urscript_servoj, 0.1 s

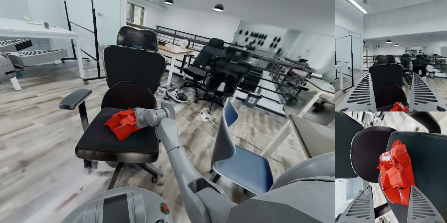R joints -57 -2 -9 -95 92 -3 -55, 575 -131 650, 79 14 -60, -59 -15 -80, 99. L joints 72 20 -33 -151 -48 61 -21, 389 176 1053, 85 -53 7, -53 -85 0, 106. Base. Head -22 35. Camera -116 4 1173, 76 -38 -53, -33 -93 19
servoj([-0.9943, -0.0302, -0.1494, -1.6599, 1.6113, -0.0536, -0.9565]) # right
rq_move(44) # right
servoj([1.2501, 0.3526, -0.5750, -2.6411, -0.8414, 1.0582, -0.3738]) # left
rq_move(30) # left
set_base([0.000, 0.000, 0.0000])
set_head([-0.3855, 0.6154])

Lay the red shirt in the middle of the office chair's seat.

servoj([-1.0625, -0.0662, -0.1494, -1.8290, 1.6078, -0.0826, -0.9768]) # right
rq_move(26) # right
rq_move(27) # left
set_base([0.000, 0.000, 0.0004])
set_head([-0.3850, 0.6142])
